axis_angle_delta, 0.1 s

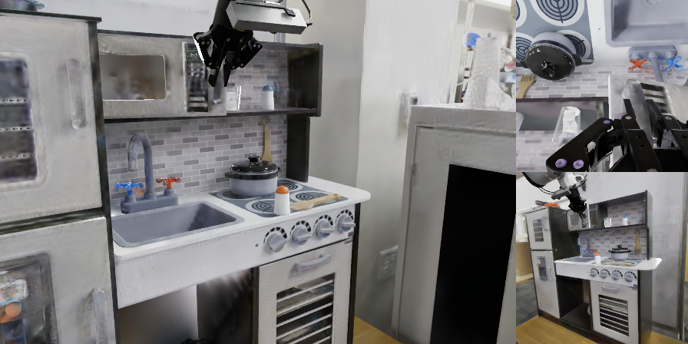R 719 79 282, 54 0 -84, 2 100 1, 20. Camera -2 473 273, 81 -55 -21, -56 -83 0

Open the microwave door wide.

position: -3.2 1.4 0.0; rotation: -0.08 -0.02 -1.00 7.9; gripper: 0.0
